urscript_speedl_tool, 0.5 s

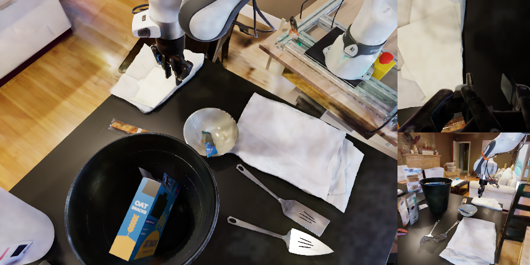R -77 612 502, -2 100 -8, 77 -3 -63, 40. Camera 737, 0 89 46, 100 0 0

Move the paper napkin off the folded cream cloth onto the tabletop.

speedl(in_tool([0.019, -0.017, 0.046, 0.02, 0.06, 0.02]), a=5)
rq_move(139)
